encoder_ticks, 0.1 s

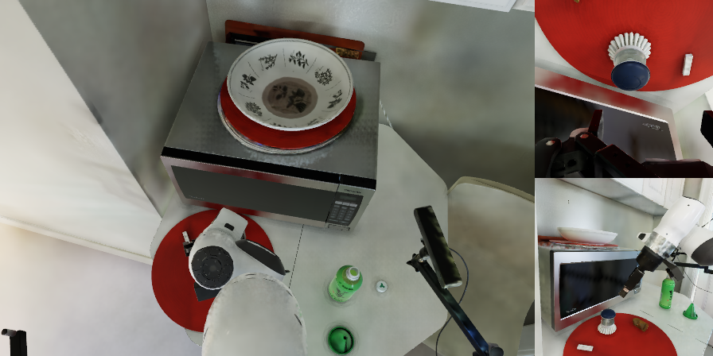R joints 5 13 -6 -140 -58 186 50, 569 86 178, 49 8 -87, -14 99 1, 84. Camera 226 -11 1039, 50 -6 -86, -13 -99 0
2104,2197,1976,451,1390,4169,2614,84

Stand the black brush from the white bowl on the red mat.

2101,2188,1981,448,1396,4158,2609,83
